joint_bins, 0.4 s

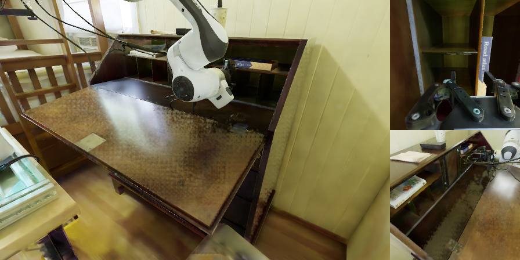R joints -22 45 -18 -101 140 116 -57, 719 -379 111, 100 1 -9, 9 0 100, 58. Camera -9 -693 285, 72 50 -47, 57 -82 1

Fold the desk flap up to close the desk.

127 125 128 123 127 126 127 166
